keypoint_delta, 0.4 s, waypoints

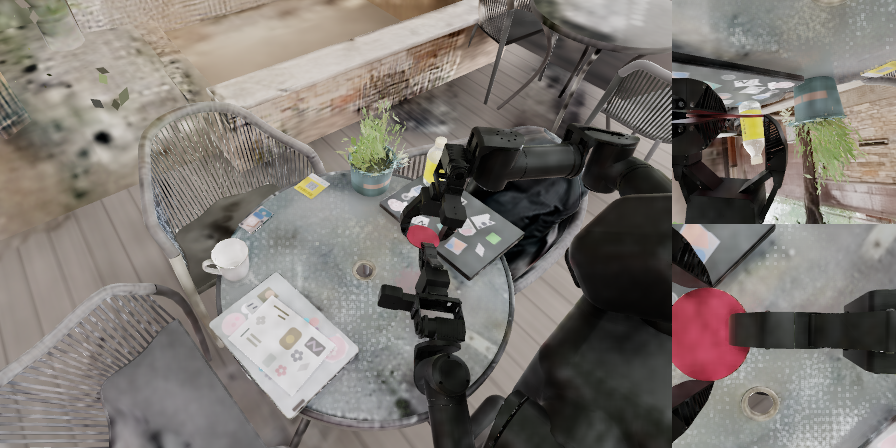R 218 840 646, -17 98 -13, -98 -16 6, 86. L 222 827 604, 5 14 99, 16 -98 13, 3. Camera 943, 0 77 64, 100 0 0

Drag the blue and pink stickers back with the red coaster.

R500500500509502499493500500 L500498500499506500501497501
